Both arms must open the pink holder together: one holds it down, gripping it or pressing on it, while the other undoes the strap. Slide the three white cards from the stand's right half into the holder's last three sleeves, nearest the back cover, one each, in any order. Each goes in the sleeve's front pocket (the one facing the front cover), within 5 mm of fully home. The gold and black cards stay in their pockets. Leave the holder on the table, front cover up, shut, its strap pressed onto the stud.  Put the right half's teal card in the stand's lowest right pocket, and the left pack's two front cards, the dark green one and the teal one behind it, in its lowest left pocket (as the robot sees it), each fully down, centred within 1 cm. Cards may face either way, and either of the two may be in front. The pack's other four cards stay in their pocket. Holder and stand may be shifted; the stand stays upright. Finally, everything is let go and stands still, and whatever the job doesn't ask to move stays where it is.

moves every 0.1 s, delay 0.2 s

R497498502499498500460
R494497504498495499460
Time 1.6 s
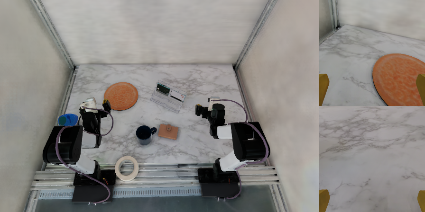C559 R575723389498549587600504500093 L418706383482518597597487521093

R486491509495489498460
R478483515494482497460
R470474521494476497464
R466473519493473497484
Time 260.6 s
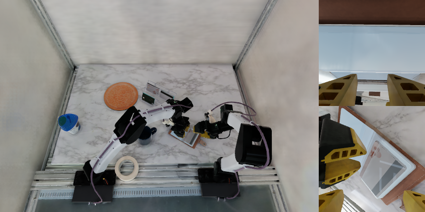C559 R557728346434575504575566496062 L542738348541587473552501585030

L500495500502500501500
L500489500502500502500
L501487499503500503500
L503485499504499504500
L506485498505499505500
L506487496504500505500
L501491495503500506500
L495498497501500507500
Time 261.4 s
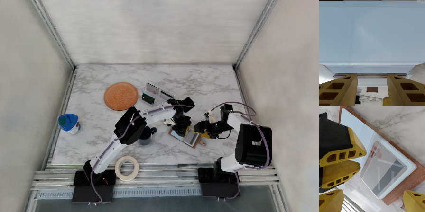C559 R557728346434575504575566496062 L545735348542588477552498585030

L492501498500499507500
L493500499500500506500
L493501499500500506500
L493501499500500506500
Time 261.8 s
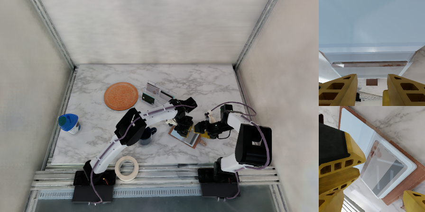C559 R557728345434575504575566496062 L546734347542588477552498585030

L494503499500500505500
L494507497499500505500
L494509496499500504500
L497507497
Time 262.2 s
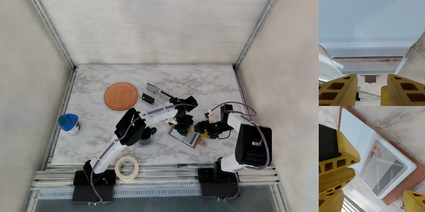C559 R557728346434575504575566496062 L545732348539589478552498586030

L499505498
L500504499
L500504499
L500502500
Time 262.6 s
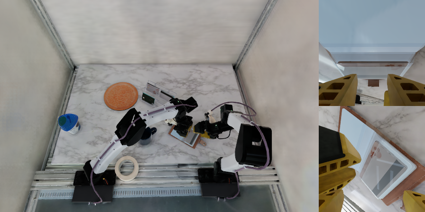C559 R557728346434575504575566496062 L545733347538590478552499585030

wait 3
L500503500
L500506500
L500509500
L500511500
L501510501
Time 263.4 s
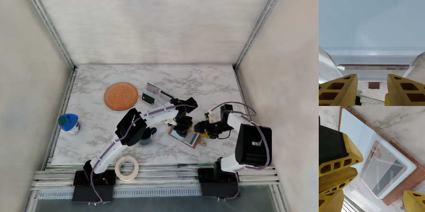C559 R557728346434575504575566496062 L544735347537590477552501585030

L502510501
L502511502
L502511501
L502510501
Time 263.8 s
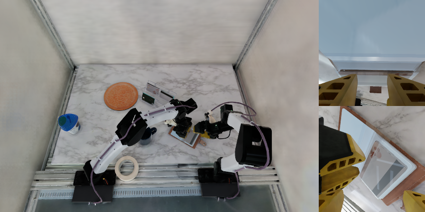C559 R557728346434575504575566496062 L544736347536590477552501585030

L502508501
L501508501
L501507501
L501506501
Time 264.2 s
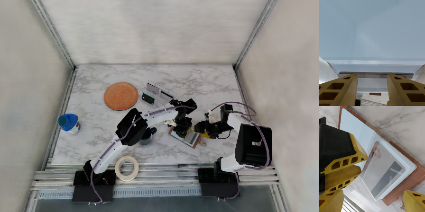C559 R557728346434575504575566496062 L544737347536590477552501586030

L501504501
L501504501
L501504501
L501504501
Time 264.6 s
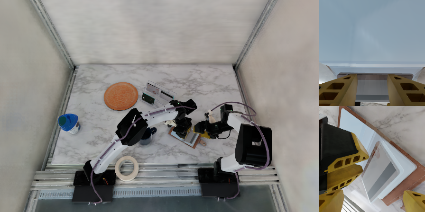C559 R557728346434575504575566496062 L544738347537590477552501586030

R499504501 L501504501
R497507501 L501504501
R496507502 L501504501
R494507503 L501504501
R493505504 L501504501
R492505504 L501504501
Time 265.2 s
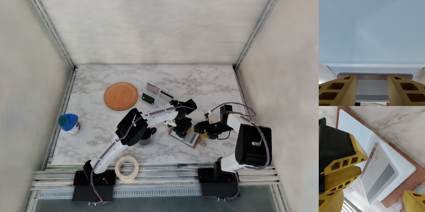C559 R556729346435575505575566496062 L544738347537590477552501586030

R493504504 L501504501
R493504504 L501504501
R492504505 L501504501
R491504505 L501504501
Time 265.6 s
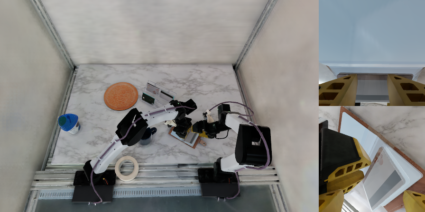C559 R554729347435576506576565496062 L544738347537590477552501586030

R493504505 L501504501
R495503504 L501503500
R495503504 L502502500
R495502504 L502501499
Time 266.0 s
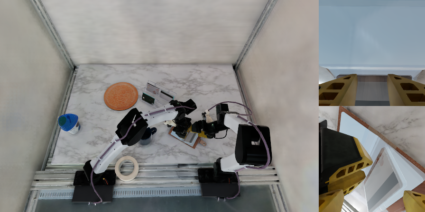C559 R553730347436576505576565495062 L544738347536590478551500586030

R495502504 L502501499
R496502504 L502501499
R496501504 L502501499
R496501504 L502501499
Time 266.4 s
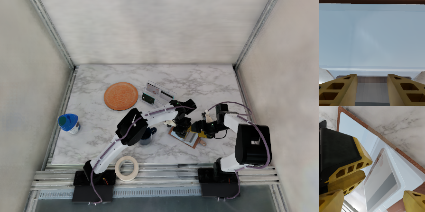C559 R553730347436576505576565494062 L543738348536591478551501586030

R498502503500498502487 L502501499498501496500
R500502502500498502487 L502500499496501493500
R502501502500498502492 L502500499494501490500
R503499502 L502500499494501489500
R502498502 L502500499494502489500
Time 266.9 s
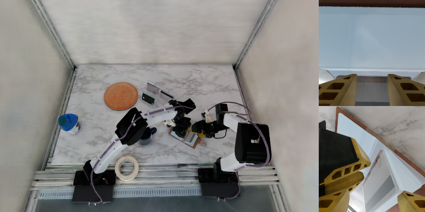C559 R553731347436576504576565494050 L543738348540588475551501586030

R501498502 L502500499494502489500
R498497502 L502500498496502491500
R496497504 L502500498498502493500
R494497505 L502500498500502495500
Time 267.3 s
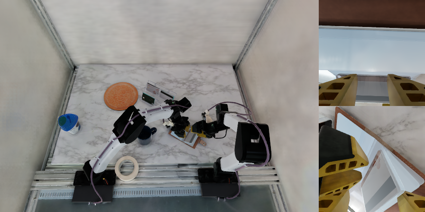C559 R554731347436576504576565495050 L544738348550581469550503587030

R492497506 L502501498501502497500
R493497507 L501501499502502498500
R495497507 L501501499
R497497507 L500502499
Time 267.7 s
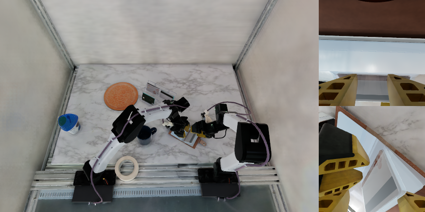C559 R552731347436576503576565496050 L544738348552580469550502587030

R498496507 L500501498
R498496507 L500501498
R498496506 L500501498
R498496506 L500501498
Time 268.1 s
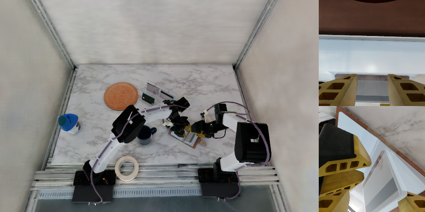C559 R552731347436576503576565495050 L544738348552580469550501587030

R498497504 L500501498
R498498502 L500501498
L500502498
L500501498
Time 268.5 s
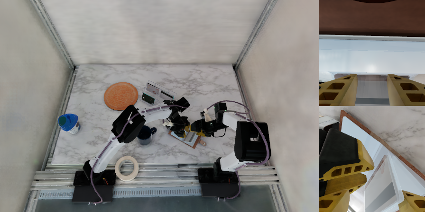C559 R552731349434575504575566496050 L544738348552580469550501587030

L500501498
L500501498
R500500500500500499514 L499493498500502499540
R500500500500501499514 L498484498500502499540
R499499501500501499508 L492477503501503500540
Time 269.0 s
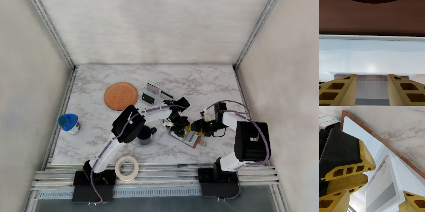C559 R552730349434575504575566496053 L544738348552580469550501587039

R499498501 L485469509502504500524
R498496501 L482467515508509501514
R498495502 L481466519513513502500
R498495502 L482464526517517502500
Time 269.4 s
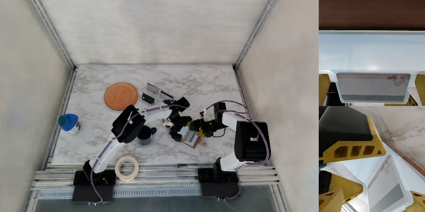C559 R551730349434575503575566495063 L543738347550580468554501584092

R499495502 L482465526519519503500
R500495502 L479471524519520505500
R501494502 L475480521518521507500
R498493504503502499500 L473484521518521509500
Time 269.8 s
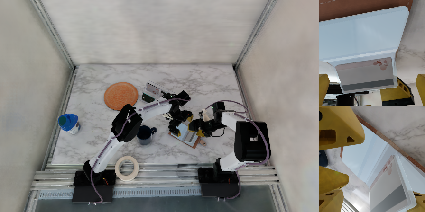C559 R550730349434575502575566494063 L541730356546585476566485574092

R494492506503504499500 L474483522518521508500
R490495508503506499500 L475480523519521508500
R490501509503508499500 L475478524519521507500
R491506508502510499500 L475477525519521507500
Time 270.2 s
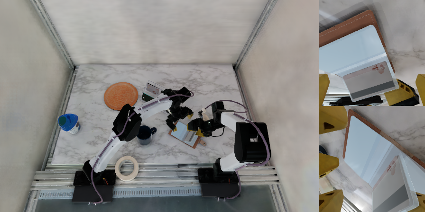C559 R548729349434575503575566493063 L538729360538591482578479559092

R492510505501511499500 L475478525519521507500
R492508505501509498500 L476477526520521507500
R492505507502508497500 L476477526520521507500
R492502508503506497500 L477474527521521507500
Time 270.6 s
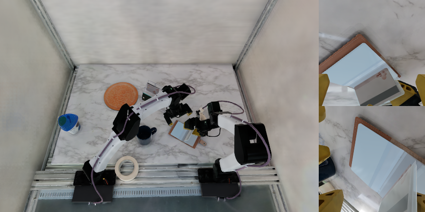C559 R543730351433574507573567487063 L534726367530595493590475536092

R492502507503505497500 L478470528522521506500
R494501507503504497500 L479466530523521505500
R495500508503504497500 L479463530523521504500
R495496509503504496500 L480458531524521502500
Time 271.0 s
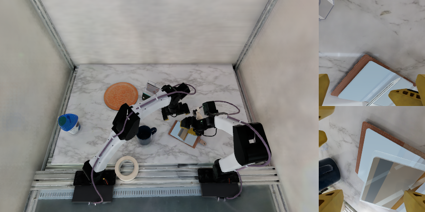C559 R538729353433573509572568485063 L529727372521598502597479513092

R495492510503503496500 L483451534526521500500
R493489514503503496500 L486445536527522499500
R492488517504503497500 L488443538528522498500
R498492511503502496500 L488445537528522499500
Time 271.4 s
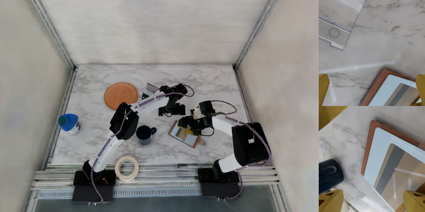C559 R535728354433574509572568485063 L524728378517598512598485490092

R506497505502502496500 L486448537528521499500
R522497495501500496500 L488449536527520499500
R535494487501497496500 L490448535526518498500
R537491485502495496500 L493447532523515497500
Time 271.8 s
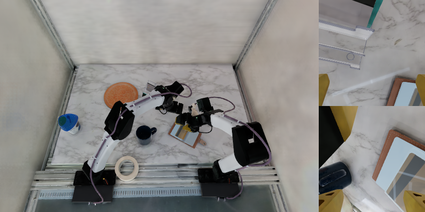C559 R533726355433573510572568486063 L520726384518595525594491467092

R537491479503491497500 L494447531520512496500
R534495476503488498500 L494448529518509496500
R533498475503488499500 L492449527516507496500
R526499477502489499500 L492451523514505496500
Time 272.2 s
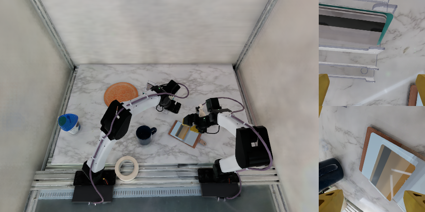C559 R544724353435575510574566486063 L519724389520593532589496455092

R519500479502489500500 L493451521513504496500
R516501481502491500500 L493451520512502495500
R515502484502492500500 L493451519511501495500
R512503485500493500500 L493451518511501495500
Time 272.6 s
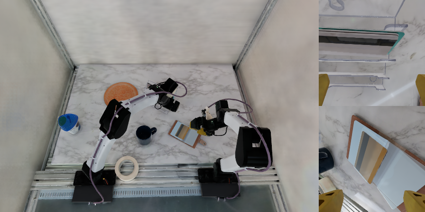C559 R553725349435576506575566493063 L518724393521591535587499450092

R510504485499494500500 L494452517510501495500
R509504486499495500500 L495452516510501495500
R509503487499496500500 L496451516510500494500
R508504487499496500500 L496451517510500494500
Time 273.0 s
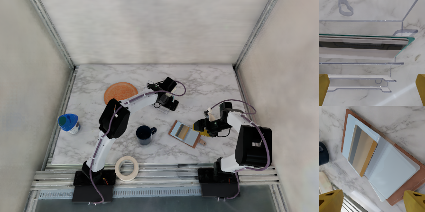C559 R556726347435576505575565497063 L517724394521591536586500449092

R508505486498496500500 L496451517510500494500
R505504487497497500500 L497451516510500494500
R503503487497497500500 L498451515510500494500
R502502488497497500500 L499451514510500494500
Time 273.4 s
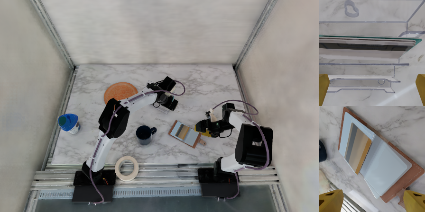C559 R559726347434575505575566499063 L516724395521591536586501449092

R502502489497498500500 L500451514510500494500
R502502489497499500500 L500451514510500494500
R502502490497499500500 L500453513509500494500
R501502491497499500500 L501457512508500494500
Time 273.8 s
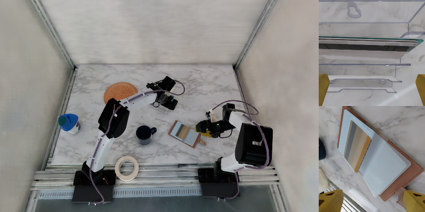C559 R559726346434575504575566500063 L515723395521591536586501449092

R501502492 L501470508506500496500
R500502494 L501488502503500498500
R501503496 L500503499
R500503497 L500509498
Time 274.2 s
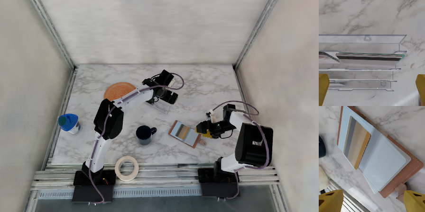C559 R559726344434575502575566499063 L515709399526585545586500449092

R500503497 L500509497
R500503497 L500509497
R501502498 L500509498
L500509497
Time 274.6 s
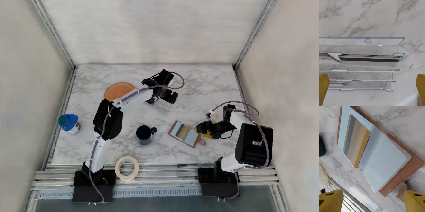C559 R559726344434575502575566499063 L516709399527585545586500449092

L500509497
L499508497
L499506499
L500504500
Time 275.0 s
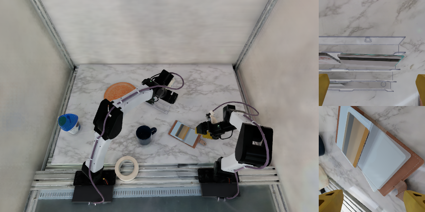C559 R559727344434575502575566499063 L515710399526586545586500449092

L500503500
L501503500
L500503500
L500503500
L500503500
L500503500
R494501503500502499486 L500508502496501502500
R489501505500504498486 L499514504494502504500
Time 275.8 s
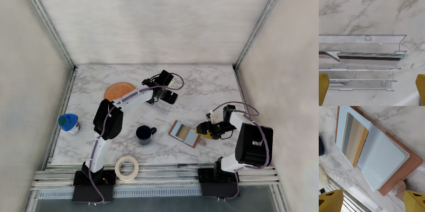C559 R559727344434575502575566499063 L515710399526586544586500449092

R477502512500509496492 L500516505492503505500
R467501521502513494500 L498516503492503505500
R474498524504513495500 L496510500492503504500
R474497531504517495500 L497506499494503503500
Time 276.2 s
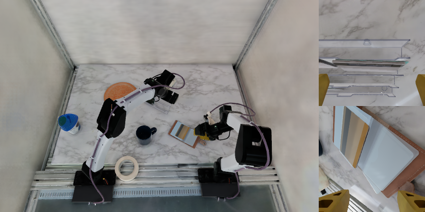C559 R553729342437578499577563494050 L516714401524588542586502448092

R471498534504521494500 L499503500495503502500
R471498530504518495500 L500503499495502501500
R475498530506517497500 L499504498495502501500
R481499533507516498500 L498504496495502501500
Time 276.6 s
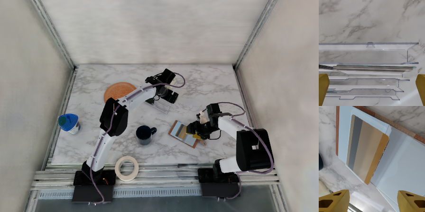C559 R543731344443582502581557486050 L516715403522589541585503448092

R484501529507513499500 L497503496496502500500
R486502524506508500500 L498503497496502500500
R490501521506507500500 L498502497496502500500
R491500520506505501500 L498502497497501500500
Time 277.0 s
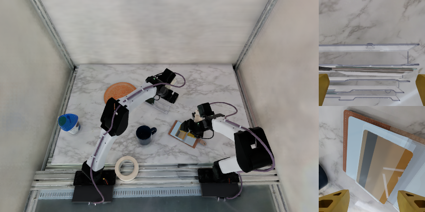C559 R539732349446584509581554477050 L516716403522589540585502448092

R491498519507503501500 L499502498
R492497518507502501500 L500501498
R492493516507502502500
R493490516508501502500
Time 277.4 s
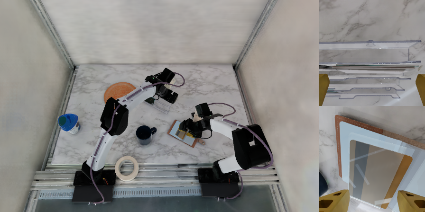C559 R539734350447584509581553474050 L516716402522590537585501447092

R501483512508498503500
R509476509508495505500
R521475502508490507500
R528474497509486509500
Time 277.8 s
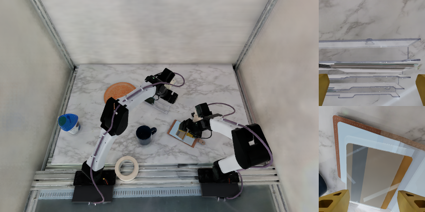C559 R540734350447584510581553475050 L516716402522590537585501447092

R526476494509482509500
R514478496509483508500
R509481496509484508500
R509485497508486508500
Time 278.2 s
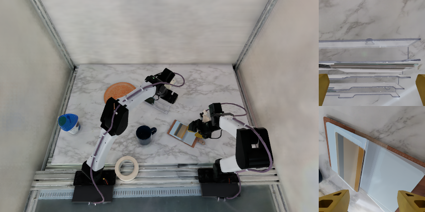C559 R552731347443582507580557481050 L516716402522590537585501447092

R510488498507488507500
R509489501506489506500
R505489502506490506500
R504489503506492505500
